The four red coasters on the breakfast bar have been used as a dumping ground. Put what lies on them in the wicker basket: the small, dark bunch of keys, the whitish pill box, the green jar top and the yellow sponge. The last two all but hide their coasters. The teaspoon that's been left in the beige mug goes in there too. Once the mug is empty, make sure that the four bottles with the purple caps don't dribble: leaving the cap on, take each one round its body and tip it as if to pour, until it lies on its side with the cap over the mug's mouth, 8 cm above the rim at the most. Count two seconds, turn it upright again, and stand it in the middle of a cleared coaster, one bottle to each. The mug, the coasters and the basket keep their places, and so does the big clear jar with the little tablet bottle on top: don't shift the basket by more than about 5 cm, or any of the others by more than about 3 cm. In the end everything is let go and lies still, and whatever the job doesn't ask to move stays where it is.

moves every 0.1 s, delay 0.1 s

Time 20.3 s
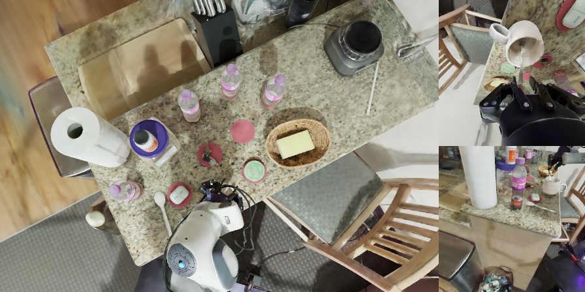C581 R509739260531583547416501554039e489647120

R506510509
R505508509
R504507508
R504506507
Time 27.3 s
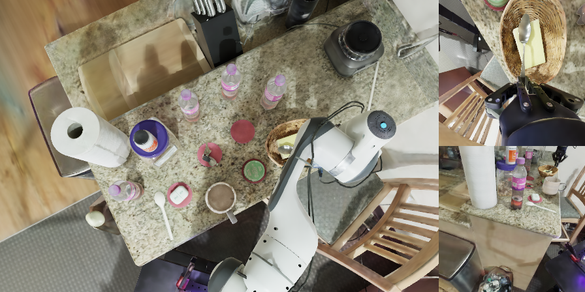C581 R587755288497600499503501600014e519690192

R487499508502498502490
R486496508502498502490
R486495507502498502490
R485494507502498503490
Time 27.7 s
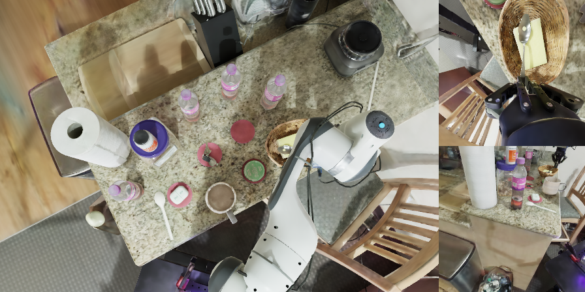C581 R587757289497600498503502600014e519691192

R485494506502498503490
R487494505
R490494503
R494495500
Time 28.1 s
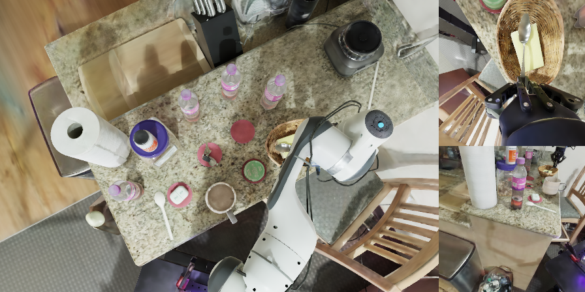C581 R585756291495600500503500600014e519691192

R497496498
R499497496
R500499495
R500501496
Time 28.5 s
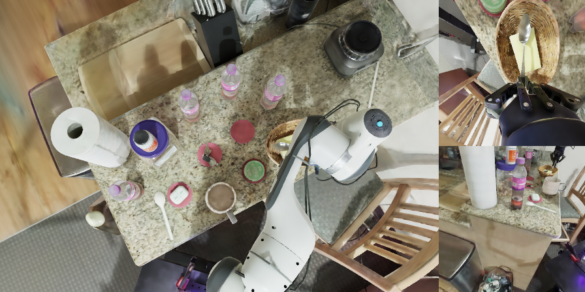C581 R584755291495600501501499600014e518690192

R500501496
R500501497
hold
hold
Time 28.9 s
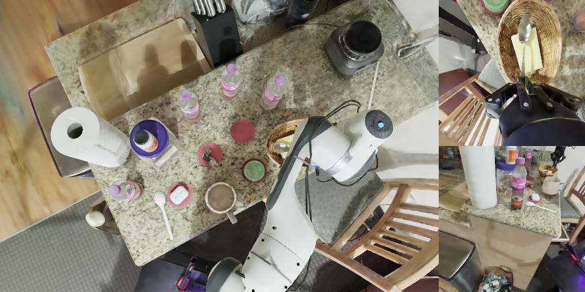C581 R584755290494600500501500600014e518690192

hold
hold
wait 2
R500500501500500499516
R500500501500500500516
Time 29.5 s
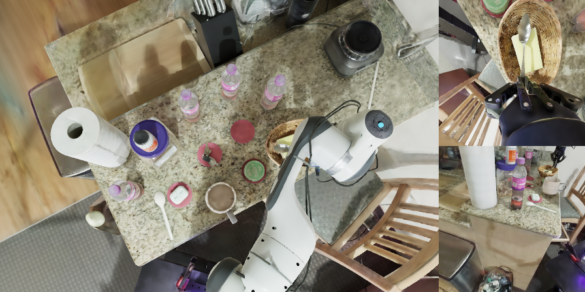C581 R584755290494600500501500600014e518689192

R500500501500500500516
R501500500500501500508
R501490500
R502480500
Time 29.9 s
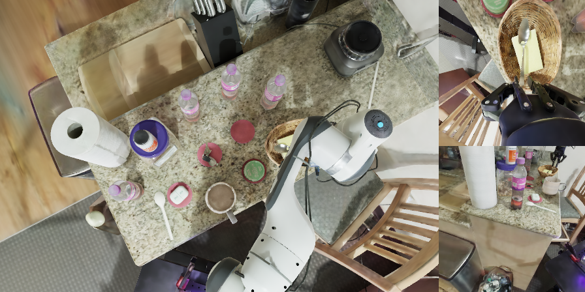C581 R584755290494600500501500600030e518689192

R492476501499498500500
R484475504499495501500
R472482505499491502500
R462488506499488502500
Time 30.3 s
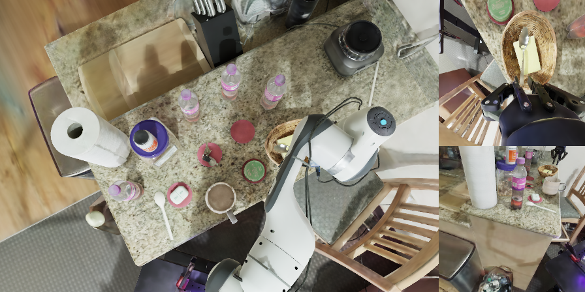C581 R581749290493600499499501600030e517688191

R460494505498488502500
R456497502498487503500
R455498499497487503500
R455498497497486503500
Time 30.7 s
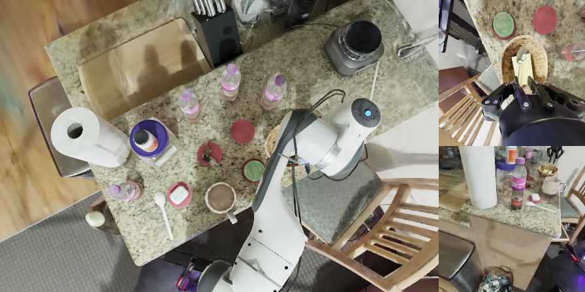C581 R570746292491600497488501599030e513686192

R469498496498490501500
R468498495498490501500
R466499495498488501500
R460499496498487502500
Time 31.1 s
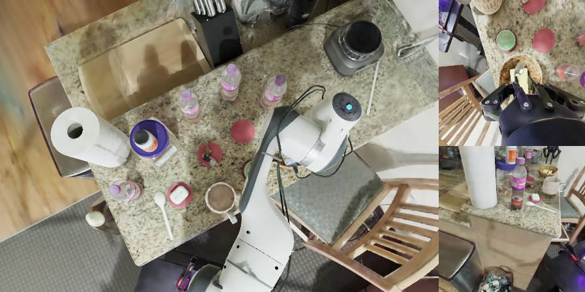C581 R556745292487599494475503597030e508681191

R470499496498490500500
R468500496498490500500
R466500495498488501500
R460501496499487501500
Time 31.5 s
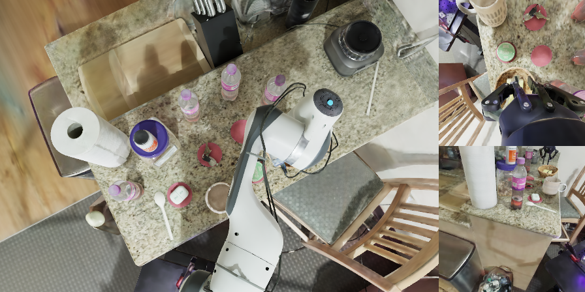C581 R544745292486599491465503594030e504678190

R471501496499490500500
R470502496499490500500
R468503497499489500500
R462505497500487500500
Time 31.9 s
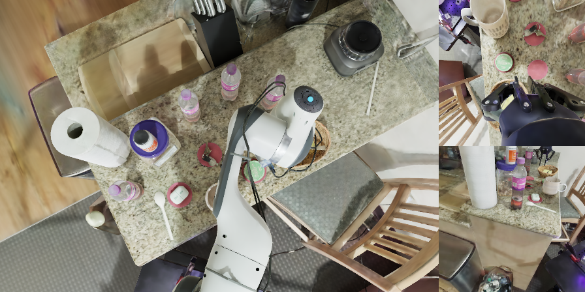C581 R534745292484598488456503590030e500675188

R473504498500490499500
R471505499500490499500
R469505500501489500500
R464507500501487500500
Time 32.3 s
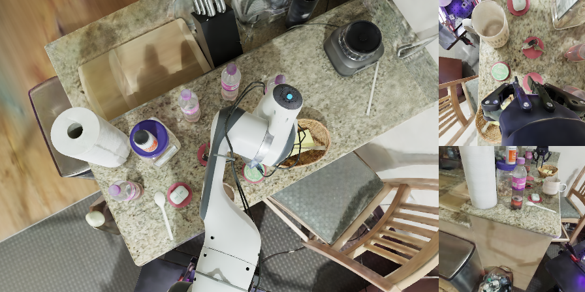C581 R521747290483597484445503584030e496673187

R475506501502490499500
R473506502502490499500
R470505502502489499500
R466505502502487500500
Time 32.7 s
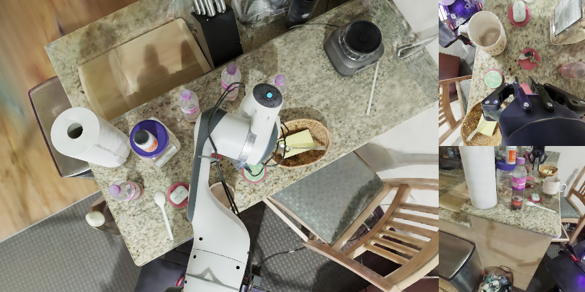C581 R510748290482597482436502577030e493671186

R476504503502490499500
R478505503502491498500
R483505504502492498500
R484505504502492499500
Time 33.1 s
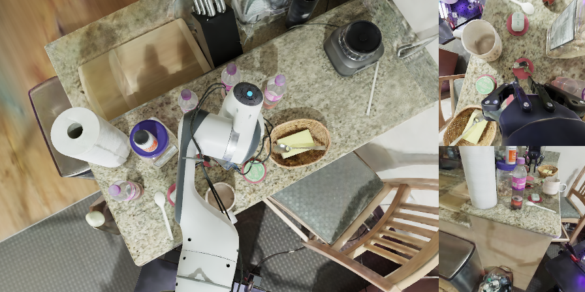C581 R500750289482596480429501571030e490671186

R486504505502493499500
R490504505502494498500
R493504505503496498500
R496505505503497498500
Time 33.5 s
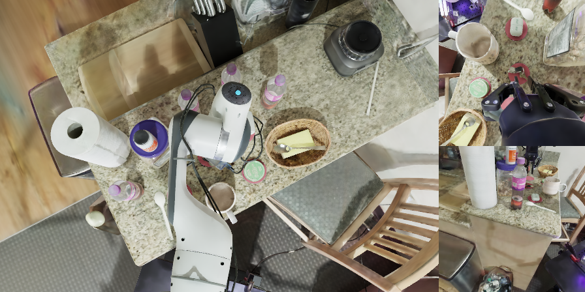C581 R493751289481596478424500565030e488671186

R497506505503497498500
R497506505502497498500
R497506505502497498500
R497505505503497497500
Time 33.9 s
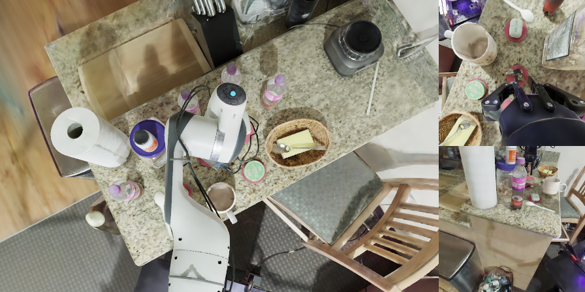C581 R491752288481596477422500563030e488670186

R500504506503498497500
R502503506503499497500
R504501506503499497500
R506500506503499497500
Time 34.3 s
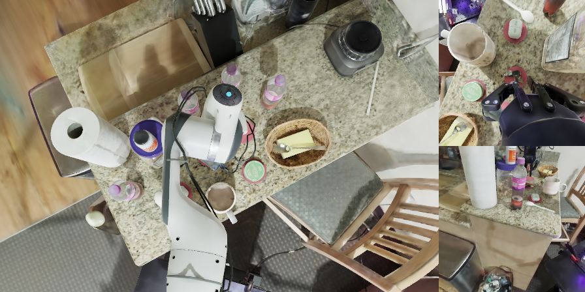C581 R489754288482596477421500562030e487670186

R506500507503499497500
R505500507503499497500
R504500505
R502500503
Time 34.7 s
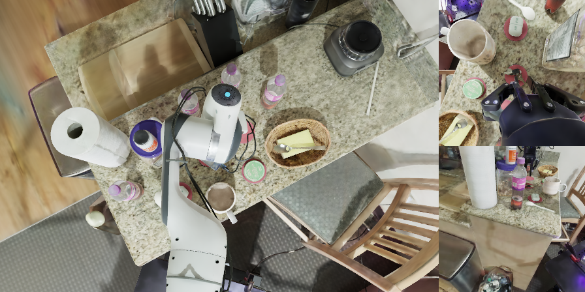C581 R490754289484596479421500561030e487670185

R502500502
hold
hold
hold
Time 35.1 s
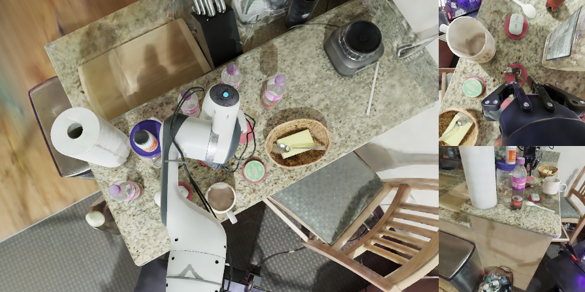C581 R490754290485597480421500561030e487670185

hold
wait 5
R499509498499501500500
R498517496499502500500
R497517496
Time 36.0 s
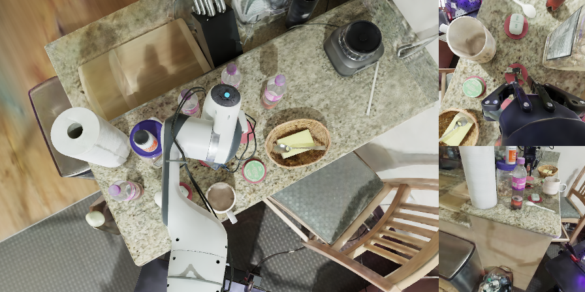C581 R490754289484597479421500561030e487670185

R496520496
R496518496
R496517497
R496514497
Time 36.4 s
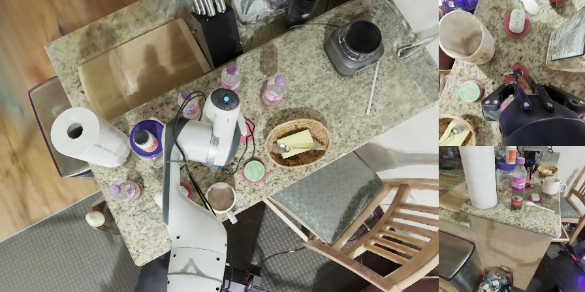C581 R490760288484596479421501561030e487670185

R496512497
R496511498
R496510498
R496508498
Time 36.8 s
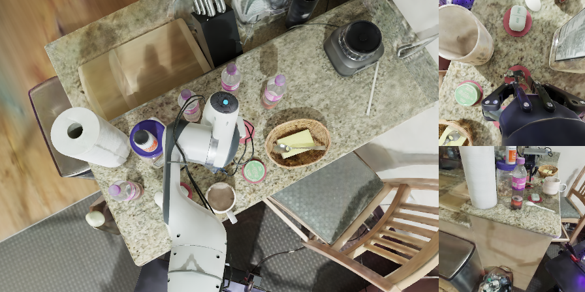C581 R490763287484596479421501562030e487670185

R496507498
R496507498
R496505499
R497503499
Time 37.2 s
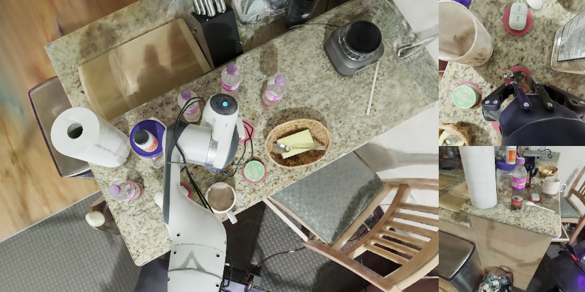C581 R489765287484596479421501562030e487670185

R497501500
R497501500
R497500500
R497500500
R497501500501502500470
R498501499501502500470
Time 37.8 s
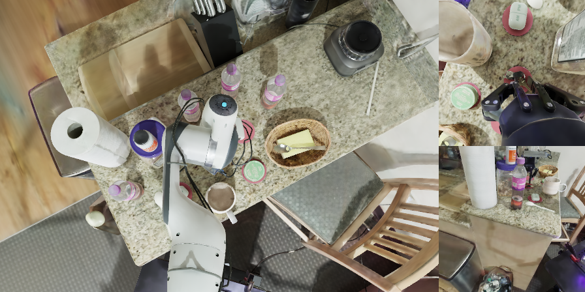C581 R489766287484597479421501562028e487670185

R499500499500501501473
R500499499500501501482
R501499500500501501491
R501501500500500500493
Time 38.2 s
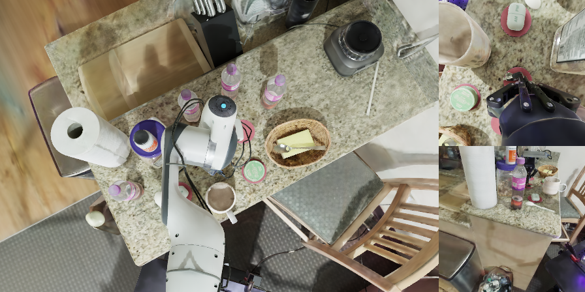C581 R488766287484597480422500563005e486669185

R501503501500499500495
R501504501
R501504502
R501504502
R501504502
R501504502
R501504502
R501504502
R501504502
R501504502
R501504502
R501504502
R501504502
R503493502500501500496
R505483503500502500496
R514474505500509500496
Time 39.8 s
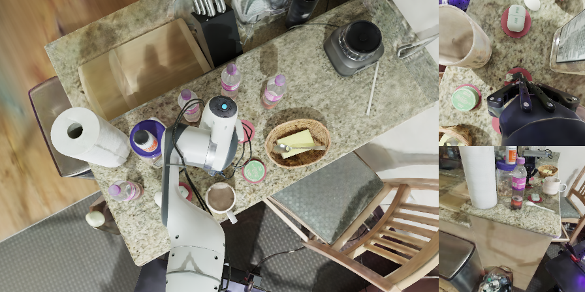C581 R488765286484597480422500563004e486669184

R523465507500515500496
R531460507499522500497
R535457507499526501497
R536458506499528502497
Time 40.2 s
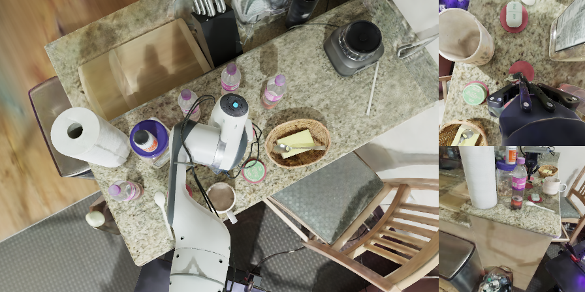C581 R494761289483597483429500571003e487669184

R536459505499528502497
R536460505499528502497
R536461505499528502497
R536461505499528502497
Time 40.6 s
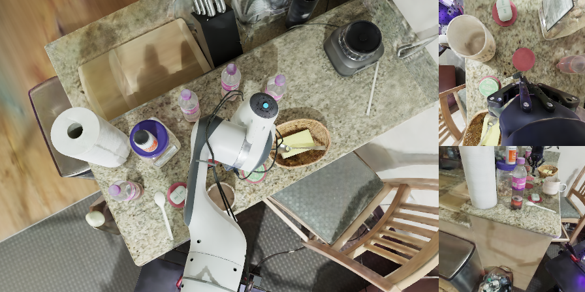C581 R509752292479597490453499588003e492669183

R537462505499528502497
R525469503498521502497
R526471504498520502497
R528473506498521502497
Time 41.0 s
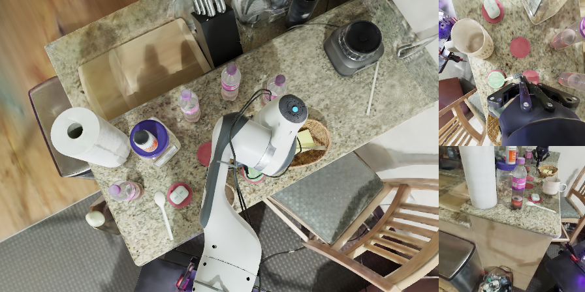C581 R520745293477597496476498597003e496669183

R524477506499518502497
R530478508499519502497
R534478509499521502497
R529480508499518502497
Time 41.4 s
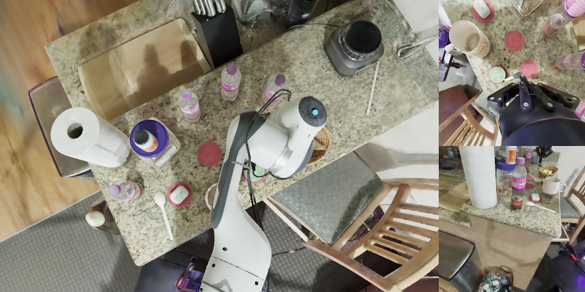C581 R529740295476597501494498600003e498669183

R533481508499520502497
R536483509499522503497
R527485507498518503497
R528490506498520503497
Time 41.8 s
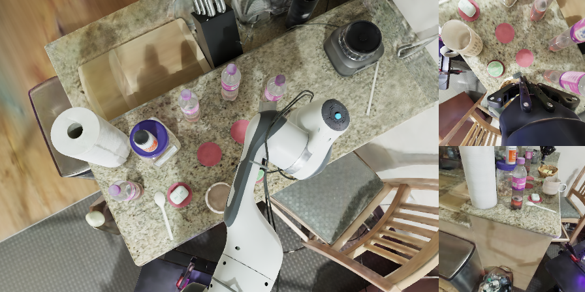C581 R540738297476597506513497599003e502672185

R530494505498522502497
R532501503498525502497
R533507502499527502497
R531514501499528502497
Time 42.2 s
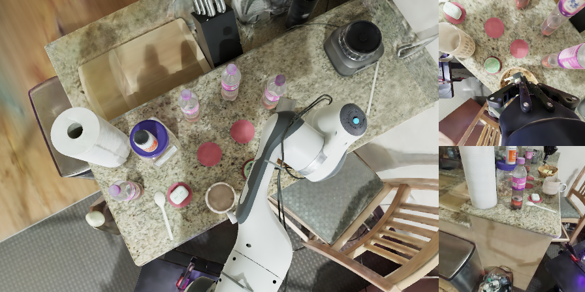C581 R550739297477597510533498594003e505674186

R528520498499528502497
R524524500500524503497
R521525503500519503497
R513515503500513503497
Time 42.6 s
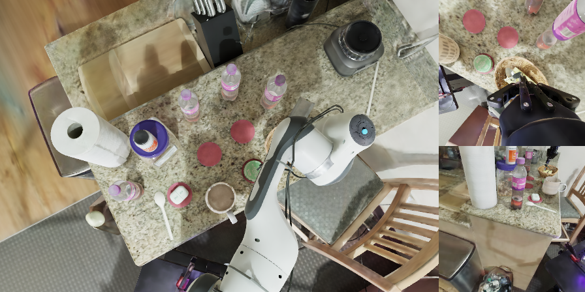C581 R559746297480597514553499585003e507676187

R511511508500509502497
R510507511501506502497
R511507513500504502497
R512509513500503502497
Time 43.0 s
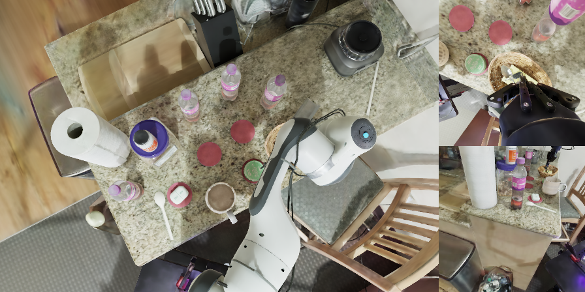C581 R564752298481597516561499579003e508679189

R511511512499502502497
R508511509499502502497
R505509508499502503497
R504503509500502503497
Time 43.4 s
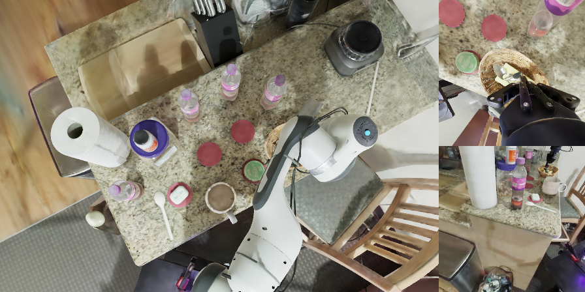C581 R567756301482597516562498579003e510683191

R505500509500502503497
R506501508500502503497
R505502507499502503497
R504502506499502503497
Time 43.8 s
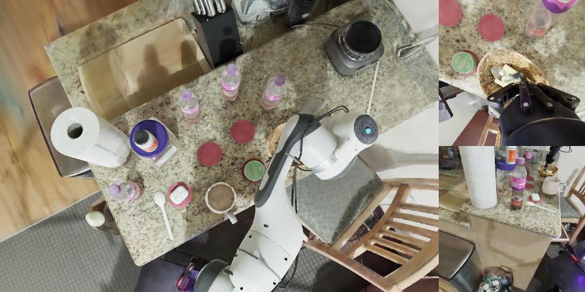C581 R568757302482597516562498579003e512685192

R503501505
R502501504
R502500503
R502500502
